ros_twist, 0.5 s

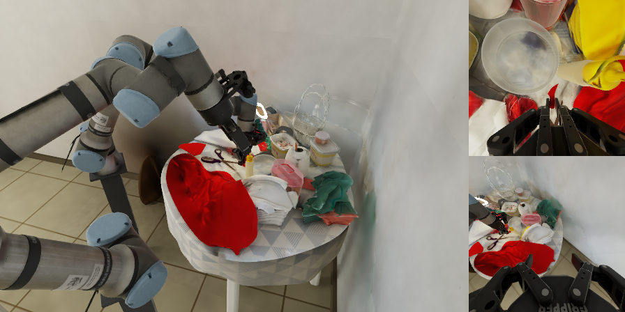R 370 -358 410, 47 2 -88, 3 -100 -1, 87. L 563 4 39, -13 -7 -99, -89 -43 15, 16. Camera 95 -903 820, 35 73 -59, 90 -43 0

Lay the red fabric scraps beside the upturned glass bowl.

right_twist: {linear: {x: 0.000, y: 0.000, z: 0.000}, angular: {x: 0.00, y: 0.00, z: 0.00}}
right_gripper: {position: 0.087}
left_twist: {linear: {x: -0.001, y: 0.000, z: -0.013}, angular: {x: 0.00, y: 0.00, z: 0.00}}
left_gripper: {position: 0.000}
